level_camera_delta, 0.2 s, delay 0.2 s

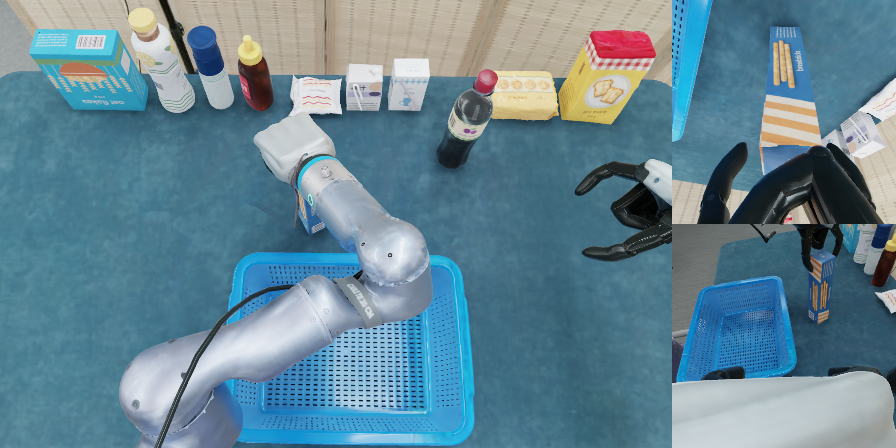R 305 527 214, -81 59 4, 13 11 99, 74, tips -16 83 130, -26 143 142, -29 79 90, -40 82 72, -55 80 61. L -16 628 337, 40 88 24, -49 -1 87, 69, tips 18 84 128, 34 141 140, 32 78 86, 43 81 68, 57 78 58. Camera 832, 2 93 37, 100 -2 0

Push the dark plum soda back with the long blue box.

R416500535499469498506t500500500i500499500 L473451513508493479506t500500500i500500500
